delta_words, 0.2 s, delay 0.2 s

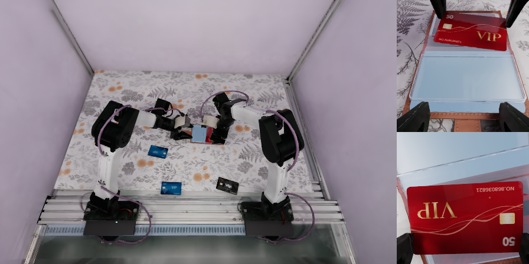R 120 825 455, -19 98 5, 26 0 96, 85. L -4 835 475, 88 47 -4, -4 0 -100, 58. Camera 850, 4 87 49, 100 -4 0

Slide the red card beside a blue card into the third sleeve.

R left 6 up 10 away 5 tipaway 1 tipleft 1 close 4 L down 3 near 2 tipleft 1 close 1
